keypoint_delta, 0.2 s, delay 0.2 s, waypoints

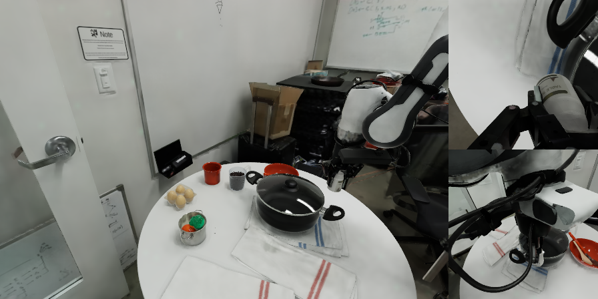R 401 455 632, 0 100 1, -100 0 4, 39. Camera 617, 0 45 89, 100 -1 0

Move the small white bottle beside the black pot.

R510520582461500494539500498
